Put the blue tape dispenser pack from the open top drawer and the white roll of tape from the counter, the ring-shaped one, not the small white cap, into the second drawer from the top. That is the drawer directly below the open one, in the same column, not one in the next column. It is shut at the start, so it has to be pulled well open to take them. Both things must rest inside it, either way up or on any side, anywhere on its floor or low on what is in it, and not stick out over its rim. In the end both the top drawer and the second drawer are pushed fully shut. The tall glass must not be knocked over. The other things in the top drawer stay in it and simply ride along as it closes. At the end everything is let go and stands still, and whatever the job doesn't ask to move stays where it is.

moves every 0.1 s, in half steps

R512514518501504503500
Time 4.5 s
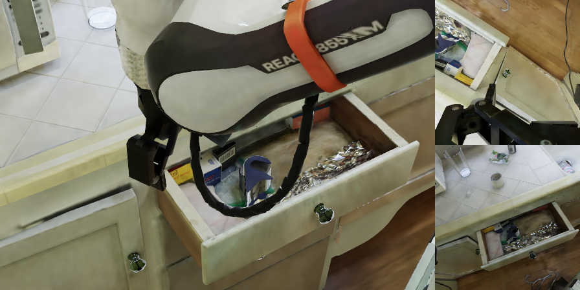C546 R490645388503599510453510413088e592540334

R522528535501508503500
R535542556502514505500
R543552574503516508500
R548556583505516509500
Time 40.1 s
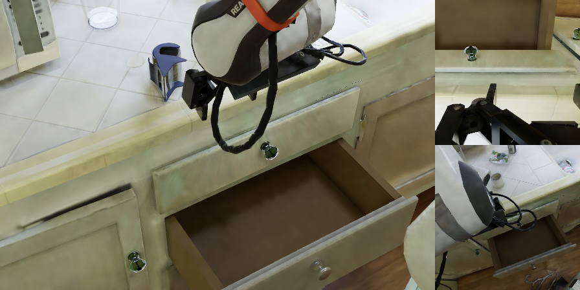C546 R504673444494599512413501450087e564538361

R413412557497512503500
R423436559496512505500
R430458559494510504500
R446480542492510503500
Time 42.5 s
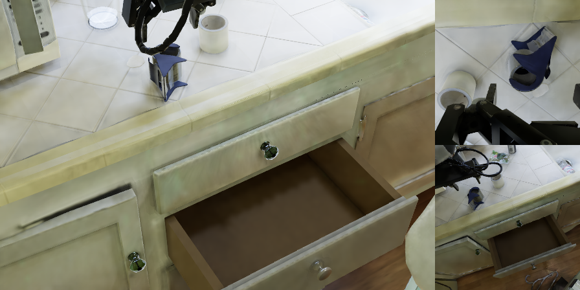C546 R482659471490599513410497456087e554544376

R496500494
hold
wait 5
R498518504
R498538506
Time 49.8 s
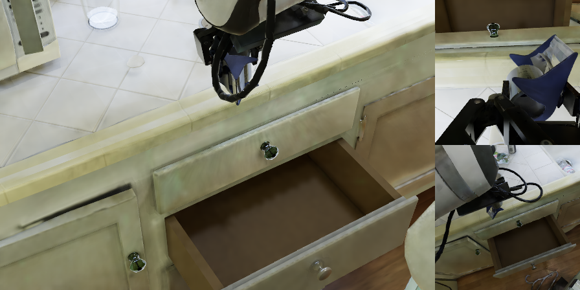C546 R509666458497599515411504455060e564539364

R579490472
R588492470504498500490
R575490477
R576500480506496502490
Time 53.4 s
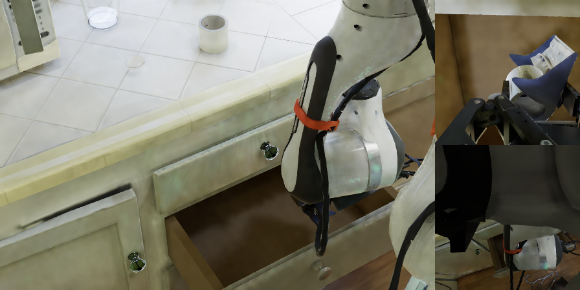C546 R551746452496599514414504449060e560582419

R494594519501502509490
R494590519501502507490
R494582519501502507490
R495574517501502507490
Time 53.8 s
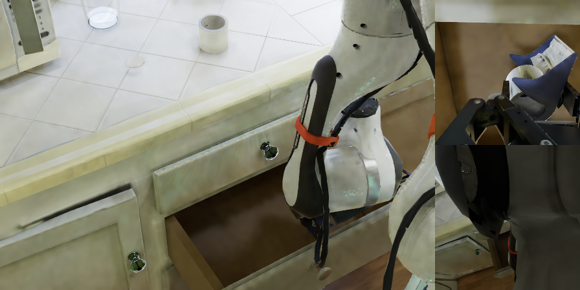C546 R551755452494599514414502449060e561591423

R493556517502502505490
R496548516
R496542516
R495540513
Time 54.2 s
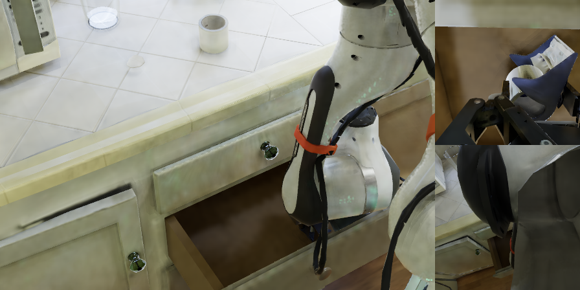C546 R550761453494599514414502449060e561597425

R495540513
R495540511
R495540511
R495538511
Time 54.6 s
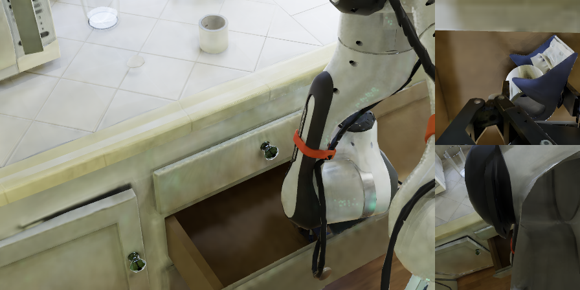C546 R550764453494599514414502449060e561600426

R495532511
R495526511
R496522509
R496520509
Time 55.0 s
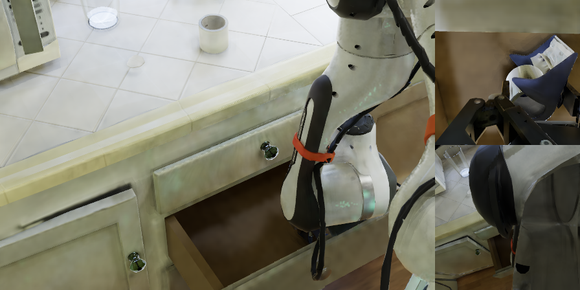C546 R550765454493599514414502449060e561602426

R497516507
R500512506
R501508503
hold
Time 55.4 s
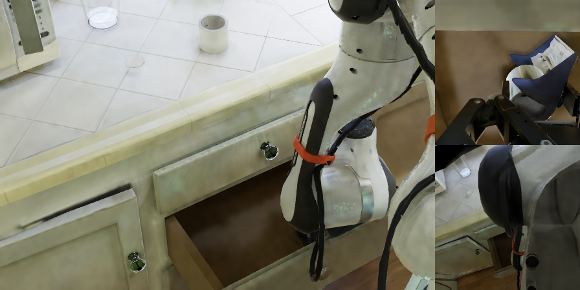C546 R550767455492599515414501450060e562604427

hold
hold
hold
hold
R500502500498500499528
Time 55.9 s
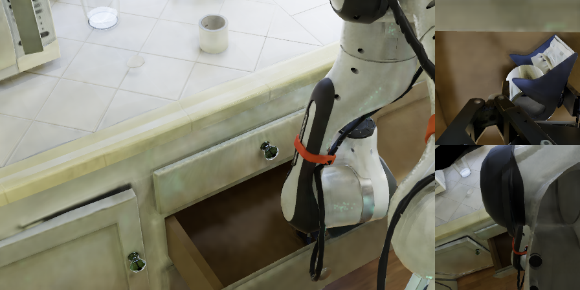C546 R550767455492599515414501450060e563604427

R500502500498500499528
R500502500498500499528
R501500498497500501520
R502496496497500501511
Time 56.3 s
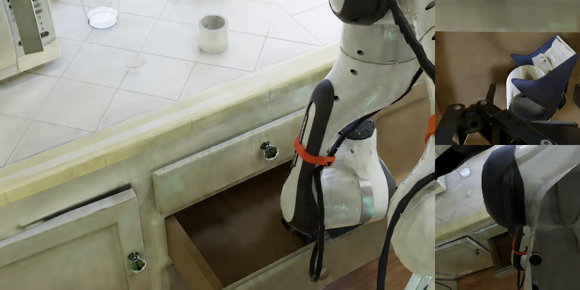C546 R550768455492599515414501449087e563605427

R501494498
R501494498
R499494497
R499494497
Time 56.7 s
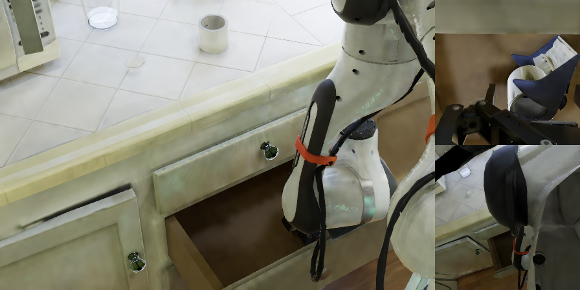C546 R550768455492599515414500450088e564605427

R499494497
R499494497
R501494498
R500494500
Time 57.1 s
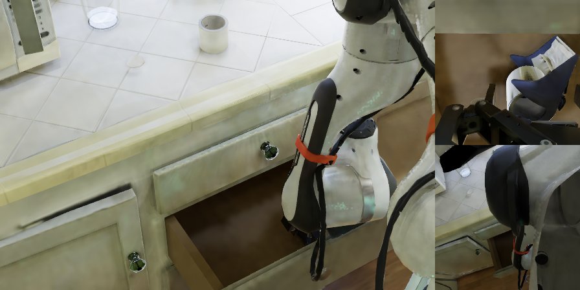C546 R550768455491599514414500450088e564605427

R501470498
R502446496
R502406494502500496500
R502370490502500494500
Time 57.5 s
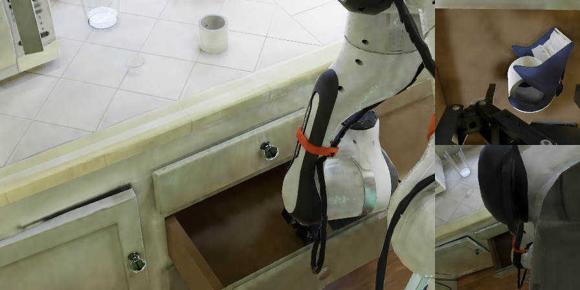C546 R550762456491598515414500449088e564598426

R504344486503500493500
R503328482502502490500
R505322478503502488500
R503320477503504488500
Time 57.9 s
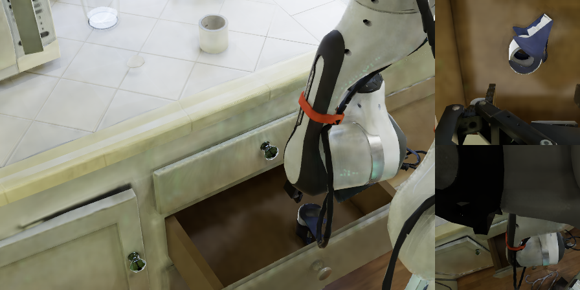C546 R549740457494598517416504447088e562578417

R496320479502506490500
R491322481500508494500
R484322482502510496500
R478322484501510498500
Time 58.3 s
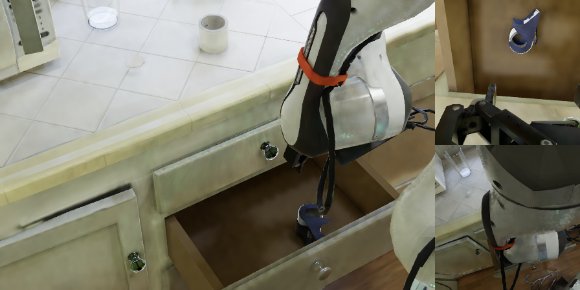C546 R548720456497599517416506446088e561559402

R471324486503510499500
R462326486502510501500
R453328487503510503500
R448332489503508503500
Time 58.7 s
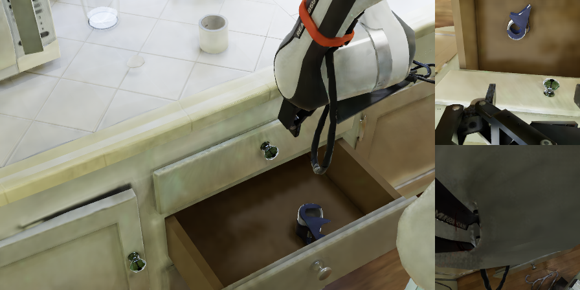C546 R543693455499599516416508446088e564543377

R443338502503508503500
R437344515505508504500
R422362541505508504500
R408378565503508503500
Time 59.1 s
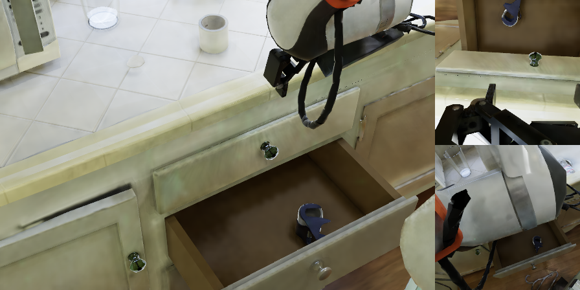C546 R537674456498599517416508447088e571538360

R402414578502506505500
R401446587500506506500
R403472587497506507500
R421494571497508507500
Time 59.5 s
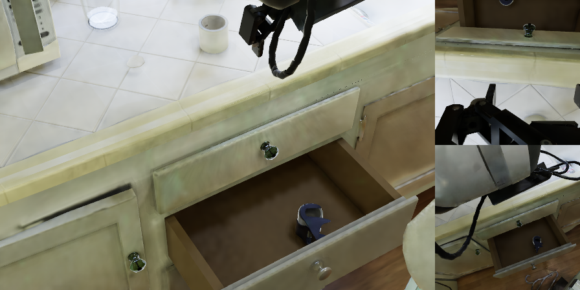C546 R527660466497598518415507447088e570538361

R418506576497506507500
R415510579497506507500
R407510589494504508500
R417510574495502507500
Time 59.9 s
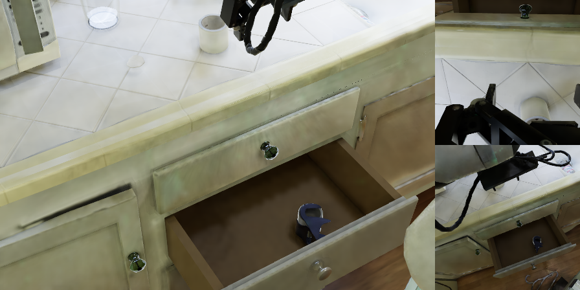C546 R520659475496599516414505449088e565540368

R416510576497502507500
R421512571497502507500
R422510567497500507500
R426510562497500507500
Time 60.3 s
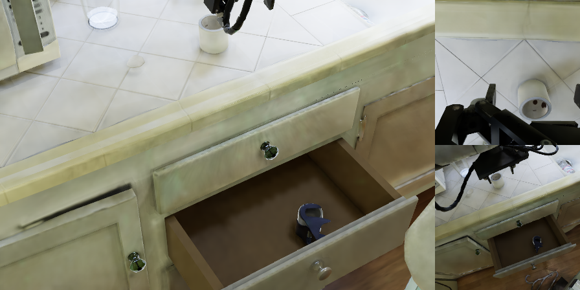C546 R514659482495599515414503449088e561542374

R431512556497500507500
R441512543500500506500
R445512538
R448512532
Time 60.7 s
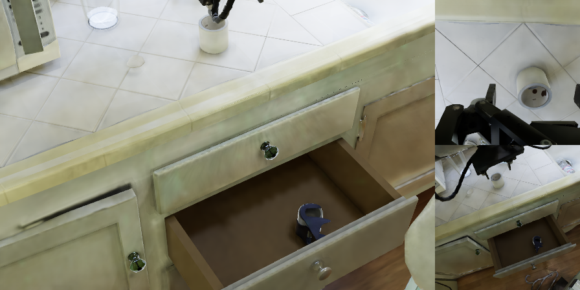C546 R510659487494599515414503449088e557545379

R448510530
R446510530498500506500
R447512528498500506500
R447512528500500506500
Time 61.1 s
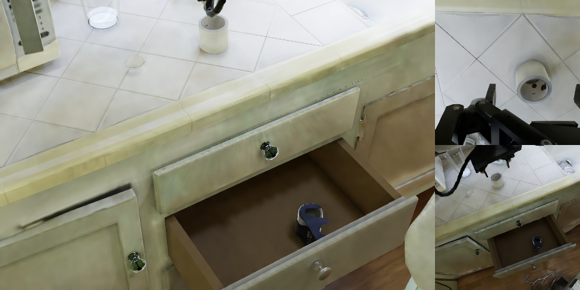C546 R508659490494599515414502449088e556546381

R450514527500500506500
R455514520
R458512517
R460512514
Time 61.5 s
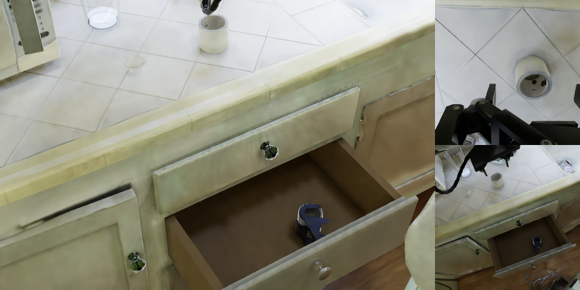C546 R507659491494599515414502449088e555547382

R460512512
R460512512
R461512510
R468512510
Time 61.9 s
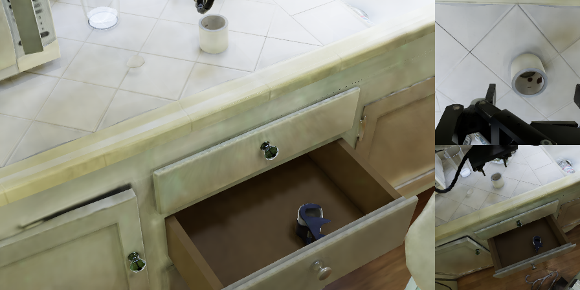C546 R504660492492599514414501449088e554547383

R478508510
R490504509
R500500506
R505498504
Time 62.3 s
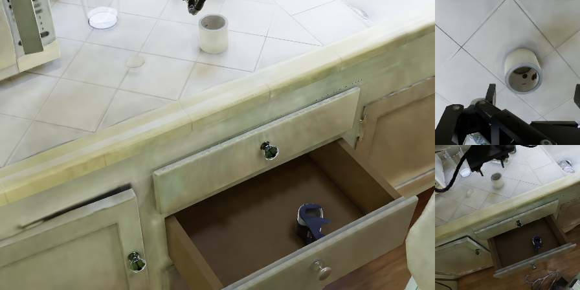C546 R501661493492599514414500449088e553549385

R506496500
R503496499
hold
R500498496
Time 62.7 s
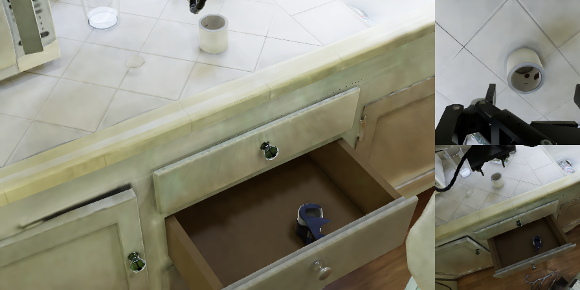C546 R502661493492599514414500449088e553549385

R500498496
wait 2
R503498499
R503498497
R503498497
R502498496
R502500494
R502500496
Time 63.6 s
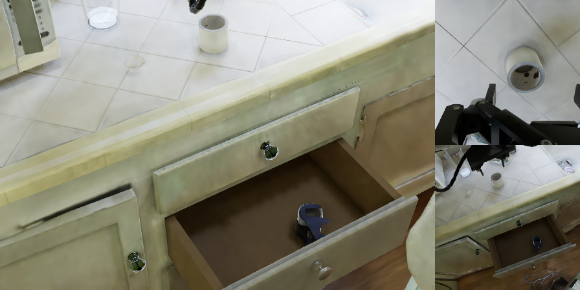C546 R502661493492599514414500449088e553549384

R502500496
hold
hold
hold
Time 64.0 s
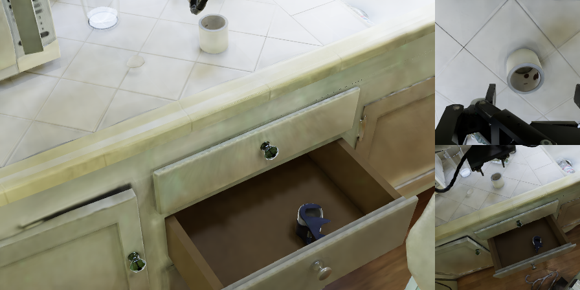C546 R502661493492599514414500449088e553548384

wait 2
R498520506
R495540511
R496560516
R493570521
R493570523
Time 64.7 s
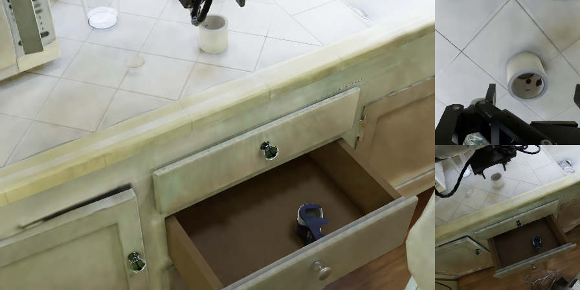C546 R502665493491599515414500449088e552549386

R490562524
R490550524
R490540524
R490532524
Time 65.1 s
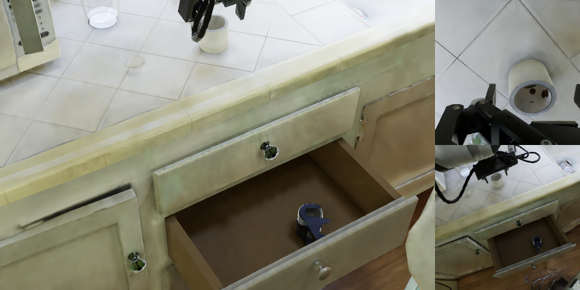C546 R502673494492599515414500450088e550552389

R488528523
R487528525
R487530525
R487528525
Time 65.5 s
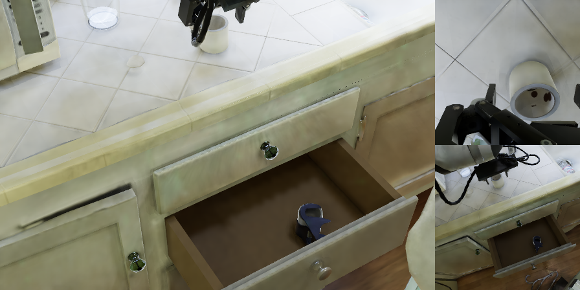C546 R502675494492599515414500450088e549553390

R488524523
R489518521
R489514521
R490512520
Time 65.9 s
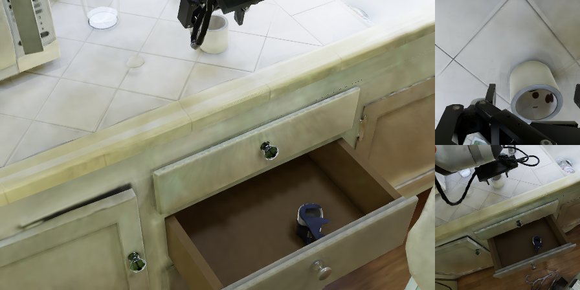C546 R502677495492599515414500449088e548554391

R490512518
R495510513
R500506506
hold
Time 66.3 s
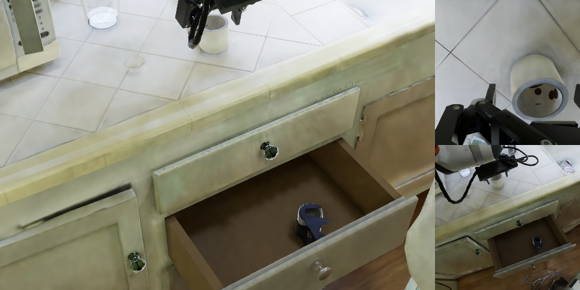C546 R501678497492599515414500449088e547556393

R502498496
R500496494
R500496494
R502496494
R502496494
R502496494
R502496494
R502496494
R502496494
R502496494
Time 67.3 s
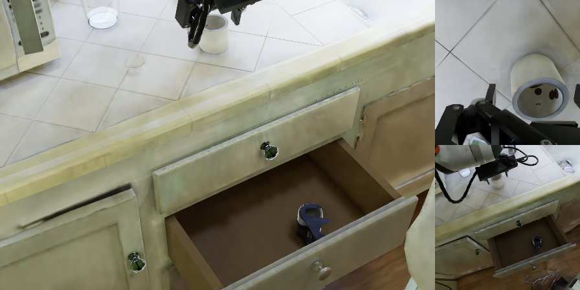C546 R501678498492599514414500449088e547556394

R502496494
R502496496
R502498496
hold
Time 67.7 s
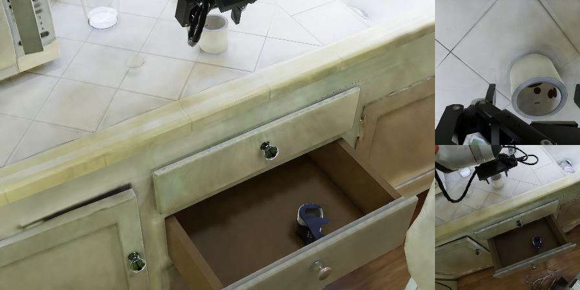C546 R501678497491599514414500449088e547556393

hold
R503502497
R503502497
R503502499500502500460
R503502499500502500460
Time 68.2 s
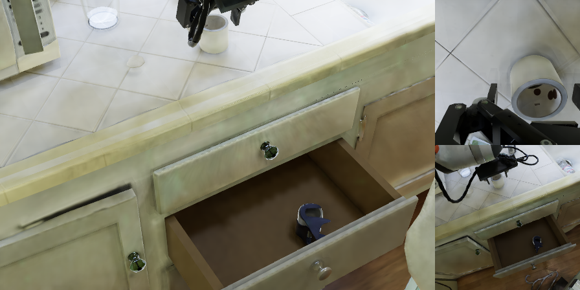C546 R501678497492599514414500449080e547556393

R500500500500502500460
R500500500500502500460
R500498500500500500460
R500500500500500500460
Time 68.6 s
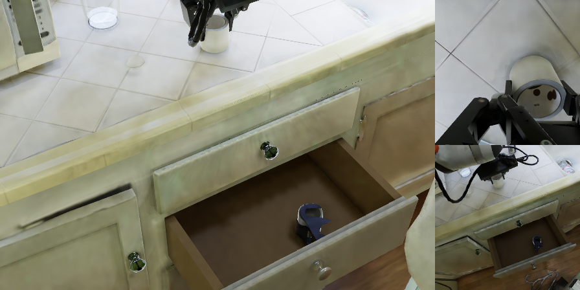C546 R501678497492599514414500449054e548556393

R500502500500500500460
R500500500500500500460
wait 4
R501474498
R502450494
R511438468
